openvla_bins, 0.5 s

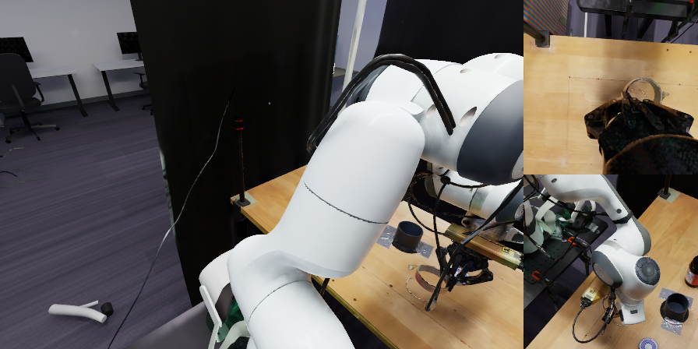R 499 294 706, -23 92 32, -67 -39 64, 4. Camera 722, 0 -85 -53

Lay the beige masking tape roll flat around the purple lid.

174 120 144 130 139 129 0
